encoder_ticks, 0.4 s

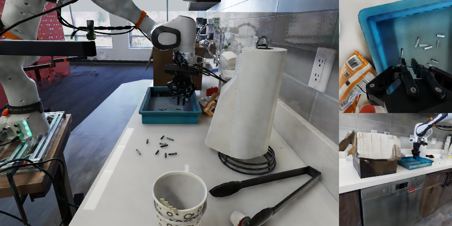R joints -18 30 8 -97 -5 126 -72, 654 -130 58, -2 1 -100, -89 45 2, 20. Camera 383 -968 380, 23 89 -39, 97 -25 0
1844,2390,2137,946,1996,3479,1226,20

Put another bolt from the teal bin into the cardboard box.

1840,2408,2135,956,1994,3505,1217,20
